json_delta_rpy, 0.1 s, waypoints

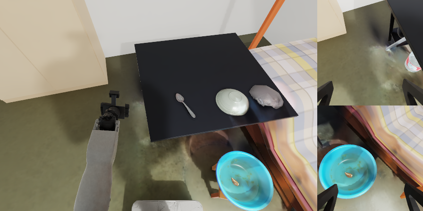R 118 -502 841, 65 -46 -61, -47 -87 16, 89. L 605 280 862, 80 5 -60, -3 -99 -12, 89. Base. Camera 159 62 1566, 54 0 -84, 0 -100 0

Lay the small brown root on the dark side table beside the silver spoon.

{"right": {"position": {"x": -0.1, "y": 0.0, "z": -16.3}, "rotation": {"roll": -0.1, "pitch": 0.2, "yaw": 0.2}}, "left": {"position": {"x": 0.0, "y": 0.0, "z": -16.2}, "rotation": {"roll": 0.0, "pitch": 0.1, "yaw": 0.0}}, "base": {"forward": -0.3, "left": 0.1, "turn_left": 0.0}}
